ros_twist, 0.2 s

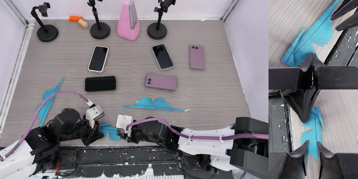R 103 37 51, 15 90 -42, 98 -17 -2, 17. L 96 116 22, 20 -72 -67, -73 -57 39, 0. Camera 15 -13 709, 38 -1 -92, 0 -100 1

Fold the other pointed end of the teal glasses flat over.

right_twist: {linear: {x: 0.030, y: -0.128, z: 0.036}, angular: {x: -0.17, y: 0.03, z: 0.05}}
right_gripper: {position: 0.032}
left_twist: {linear: {x: -0.001, y: -0.002, z: 0.001}, angular: {x: -0.03, y: 0.02, z: 0.02}}
left_gripper: {position: 0.000}
